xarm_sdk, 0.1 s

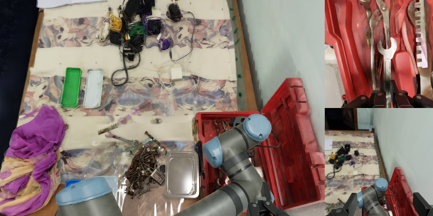R 256 -225 727, 81 -18 -56, -14 -98 11, 88. L 464 -287 124, 0 0 -100, -15 -99 0, 11. Camera 195 -25 1153, 42 -1 -91, -1 -100 0
right.set_servo_cartesian([255.6, -225.3, 726.9, 168.7, -55.3, 1.0])
right.set_gripper_position(850)
left.set_servo_cartesian([464.2, -286.9, 123.9, -179.7, -0.2, -8.5])
left.set_gripper_position(111)

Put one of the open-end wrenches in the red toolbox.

left.set_servo_cartesian([447.8, -333.3, 97.7, -179.7, 0.1, -0.6])
left.set_gripper_position(0)
